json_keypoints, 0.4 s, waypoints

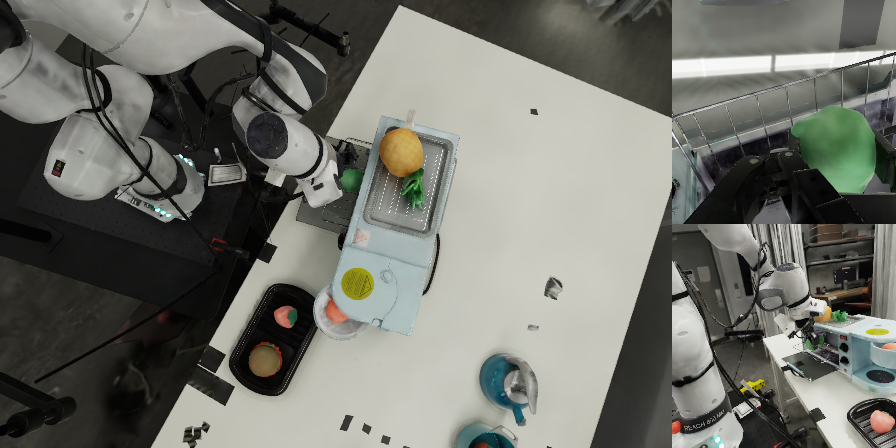R 436 118 130, 33 24 -91, 14 94 30, 51. Camera 497 -180 947, -7 22 -97, 96 29 0
{"arm": {"points": [397.0, 89.6, 239.4, 431.2, 84.5, 119.1, 441.2, 151.8, 140.1]}}

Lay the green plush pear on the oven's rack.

{"arm": {"points": [405.1, 91.7, 236.2, 443.7, 101.1, 121.4, 448.8, 137.3, 132.4]}}
